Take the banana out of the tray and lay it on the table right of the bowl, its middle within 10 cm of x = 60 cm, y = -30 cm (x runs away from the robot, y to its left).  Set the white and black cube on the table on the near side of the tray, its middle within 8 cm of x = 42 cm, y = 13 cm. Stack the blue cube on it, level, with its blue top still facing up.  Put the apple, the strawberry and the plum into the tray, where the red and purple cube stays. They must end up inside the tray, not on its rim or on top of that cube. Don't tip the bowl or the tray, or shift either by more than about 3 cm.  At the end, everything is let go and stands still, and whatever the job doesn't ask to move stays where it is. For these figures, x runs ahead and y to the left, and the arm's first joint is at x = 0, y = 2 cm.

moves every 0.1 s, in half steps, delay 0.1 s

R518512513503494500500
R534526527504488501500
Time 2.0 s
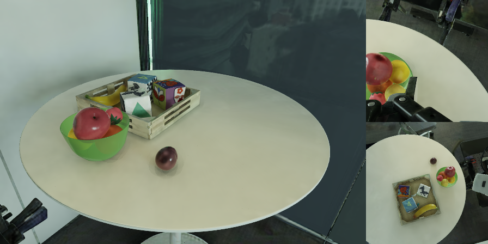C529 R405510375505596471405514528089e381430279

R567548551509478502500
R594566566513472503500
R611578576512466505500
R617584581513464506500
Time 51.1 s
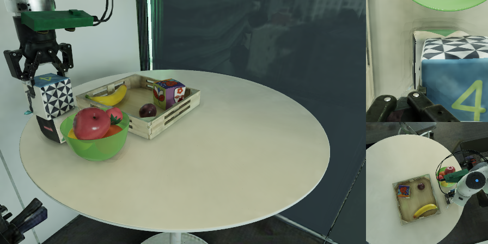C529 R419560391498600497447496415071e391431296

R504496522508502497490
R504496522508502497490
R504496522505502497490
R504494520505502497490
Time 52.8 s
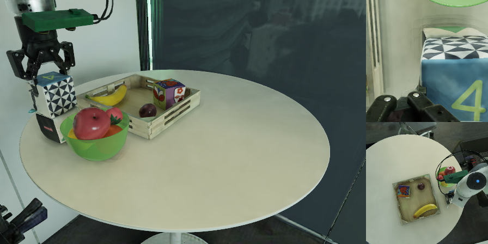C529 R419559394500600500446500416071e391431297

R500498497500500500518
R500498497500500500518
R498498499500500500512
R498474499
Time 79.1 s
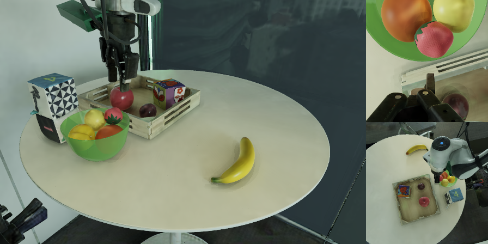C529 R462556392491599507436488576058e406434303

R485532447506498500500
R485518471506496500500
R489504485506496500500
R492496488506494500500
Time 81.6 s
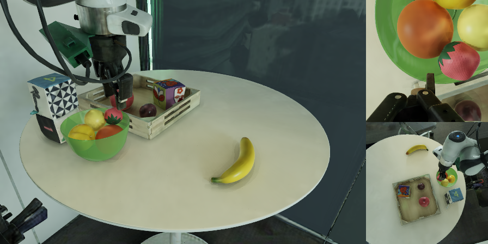C529 R461562384499597525435480573058e399431297

R480524493519496482500
R486544501509496489500
R493550508502496494500
R501552514
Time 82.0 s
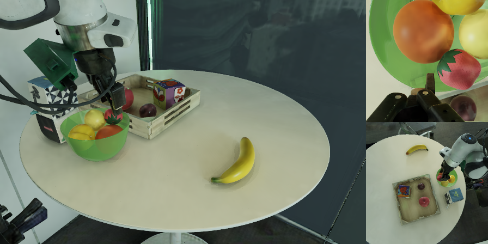C529 R459566383506594533433479571058e398431297

R502546515
R504536517
R503522518
R503510518
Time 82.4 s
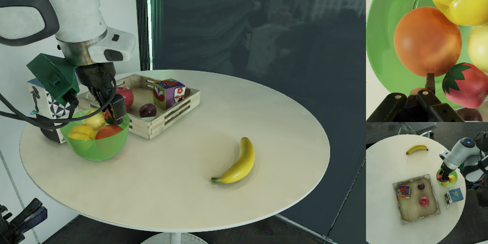C529 R459572383507594533433480571059e401432301

R501504517
R502502515
R501502514
R501502514
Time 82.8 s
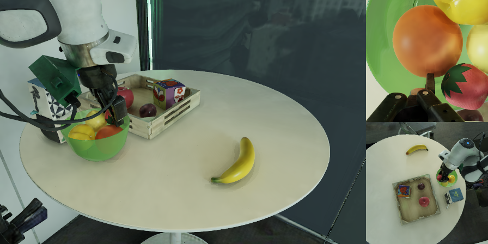C529 R459572384506594533432480571059e402433302

R501502511
R502504507
R503502503500498500460
R503502500500500500460
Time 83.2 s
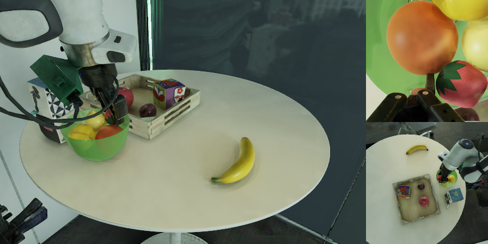C529 R459573386506594533431480570056e403433303

R501498498500500500460
R498496499500500500460
R498490499500500500460
R498482499500500500460
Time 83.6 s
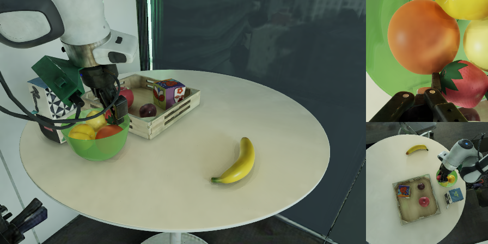C529 R459573386506594533431480570048e403433303

R498468499
R498454499
R495446496
R490440494
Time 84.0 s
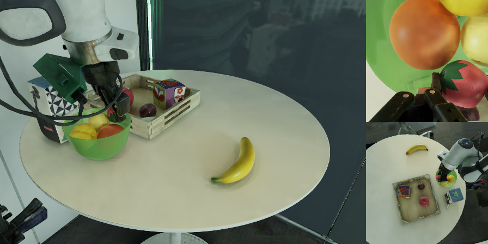C529 R461571387507594534430480569048e403433302

R487452491
R485464487
R486478483498504506490
R487488481496504505490
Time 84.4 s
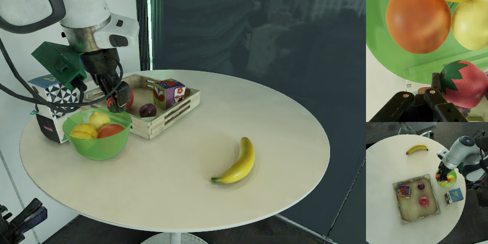C529 R461565388507593535430480568048e400432299

R487490481496504505490
R486492483496502505490
R489490482
R493492483
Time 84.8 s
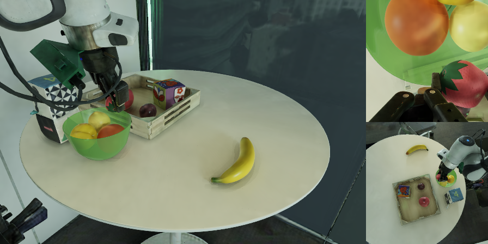C529 R460565387506594534431479569048e399432298

R496494486
R498498493
hold
hold
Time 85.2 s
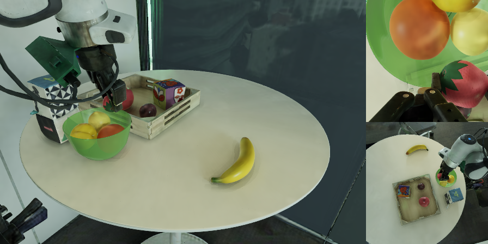C529 R459564385506594534431480570048e397431296

R499502504
R500502506
R500502506
R500502506
R500502506
R502502504
R502502504
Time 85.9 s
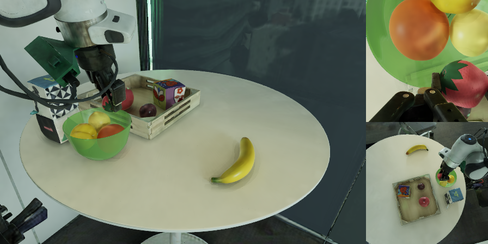C529 R459564385506594533431480569048e397431296

R503502503
R503502503
R504484514499502502490
R505464525497504500490
R506452566492508503490
R505444600486512504490
